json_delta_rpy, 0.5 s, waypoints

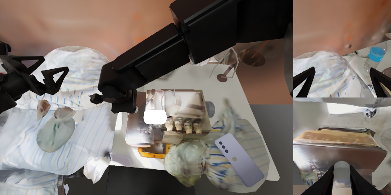R 415 78 147, 0 -20 -98, 100 0 0, 27. L 498 312 281, 87 -42 -26, -44 -90 0, 98. Base. Camera 215 25 577, 49 0 -87, 0 -100 0

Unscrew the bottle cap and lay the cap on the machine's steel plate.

{"right": {"position": {"x": 0.1, "y": 1.0, "z": -11.3}, "rotation": {"roll": 0.1, "pitch": -0.7, "yaw": 0.1}, "grip": 0.00}, "left": {"position": {"x": -0.3, "y": -0.6, "z": 0.3}, "grip": 1.00}}
